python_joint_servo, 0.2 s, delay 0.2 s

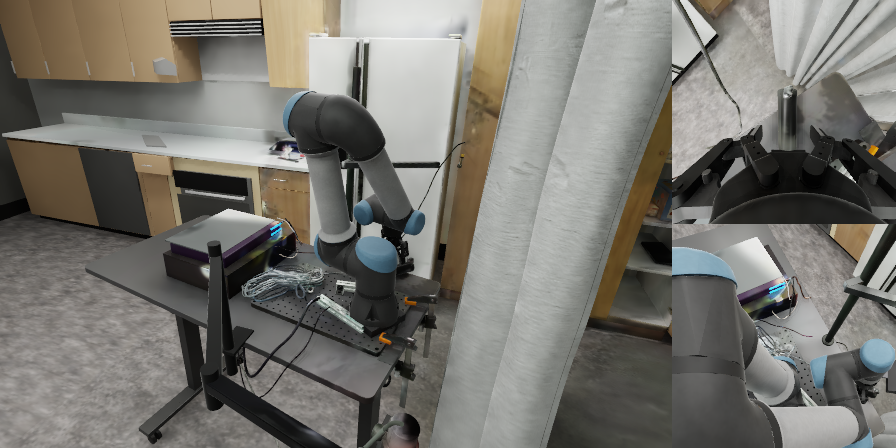R joints -260 -103 156 -152 -94 21, 164 -252 60, -3 -17 -99, -98 19 0, 74. Camera -703 661 746, 73 -54 -41, -59 -80 0
arm.servo_j([-4.540, -1.804, 2.728, -2.656, -1.633, 0.358])
arm.gripper.move(0.074)

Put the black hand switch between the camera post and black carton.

arm.servo_j([-4.561, -1.514, 2.796, -3.013, -1.629, 0.338])
